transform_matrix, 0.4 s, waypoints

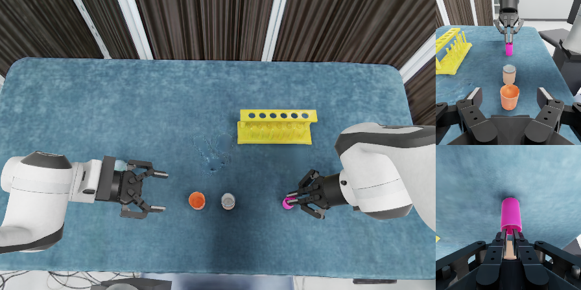R 327 -181 73, -6 64 -76, -100 -10 0, 9. L 296 165 137, 8 -89 -45, -100 -9 1, 75. Camera 137 -2 859, 38 5 -92, 10 -99 -1
right matrix: 0.072 -0.995 -0.063 0.327 -0.760 -0.095 0.643 -0.181 -0.646 0.002 -0.764 0.073; gripper: 0.009
left matrix: 0.048 -0.996 0.076 0.296 -0.445 -0.090 -0.891 0.165 0.894 0.009 -0.447 0.137; gripper: 0.075

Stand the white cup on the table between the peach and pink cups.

right matrix: 0.063 -0.996 -0.059 0.322 -0.762 -0.086 0.642 -0.145 -0.645 0.005 -0.764 0.108
left matrix: 0.049 -0.996 0.076 0.296 -0.445 -0.090 -0.891 0.165 0.894 0.010 -0.447 0.137
